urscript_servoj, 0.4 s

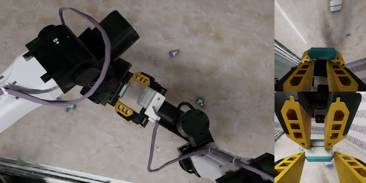R joints 38 111 33 80 -33 -9, 294 32 159, 34 94 3, 92 -34 18, 59. L joints -38 104 99 -72 12 -107, 286 38 190, 5 -29 -96, 93 -34 15, 23. Camera 154 -24 769, 23 4 -97, 19 -98 0
servoj([0.6569, 1.9297, 0.5741, 1.3951, -0.5752, -0.1497]) # right
rq_move(94) # right
servoj([-0.6654, 1.8178, 1.7363, -1.2639, 0.2100, -1.8683]) # left
rq_move(193) # left

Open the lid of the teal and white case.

servoj([0.6587, 1.9292, 0.5738, 1.3947, -0.5727, -0.1457]) # right
rq_move(203) # right
servoj([-0.6174, 1.7980, 1.6968, -1.2288, 0.2679, -1.8319]) # left
rq_move(195) # left
